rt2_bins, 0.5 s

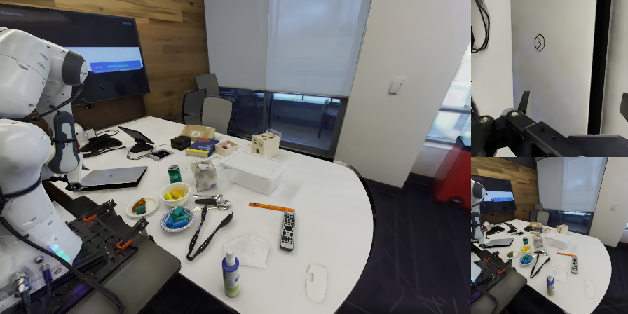R 505 -294 105, 32 -65 -69, -43 55 -71, 88. Camera -636 33 678, 47 -75 -47, -85 -52 -3

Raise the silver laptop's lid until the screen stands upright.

0 144 107 106 128 127 125 0
